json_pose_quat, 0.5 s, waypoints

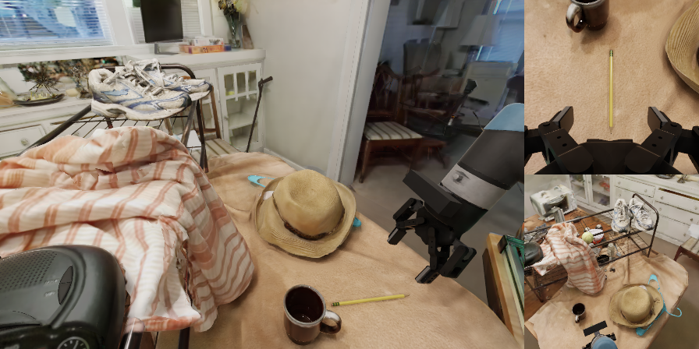R 327 109 127, 29 23 -93, 62 -79 0, 85. Camera 385 531 520, 45 -73 -52, -85 -52 -2
{"arm": {"position": [0.327, 0.109, 0.127], "rotation": [0.063, -0.928, -0.319, -0.179], "gripper": 0.085}}

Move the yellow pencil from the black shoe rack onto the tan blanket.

{"arm": {"position": [0.327, 0.108, 0.131], "rotation": [0.063, -0.928, -0.320, -0.180]}}
